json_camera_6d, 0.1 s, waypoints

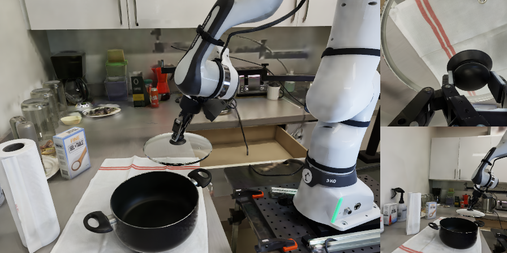R -44 30 930, -35 78 52, -40 38 -84, 46. Camera 795, 0 -91 -41
{"arm": {"position": [-0.044, 0.030, 0.930], "rotation": [0.846, 0.501, -0.181, -0.401, 0.376, -0.835], "gripper": 0.046}}

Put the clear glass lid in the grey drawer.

{"arm": {"position": [-0.015, 0.018, 0.984], "rotation": [0.740, 0.581, -0.339, -0.595, 0.330, -0.733], "gripper": 0.006}}
